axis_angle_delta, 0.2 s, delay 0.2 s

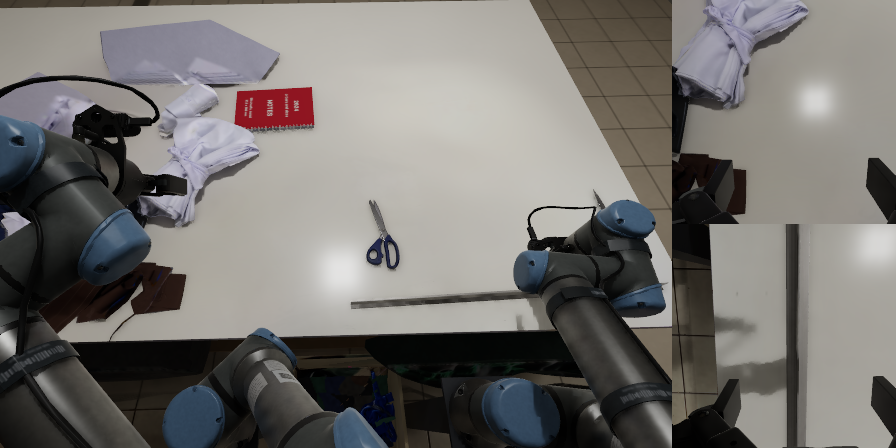R 290 -479 119, 0 0 -100, 100 6 0, 87. L 376 364 415, 47 -2 -88, -1 -100 1, 88. Camera -4 41 949, 49 -1 -87, -3 -100 0

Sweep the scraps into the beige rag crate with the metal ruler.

done
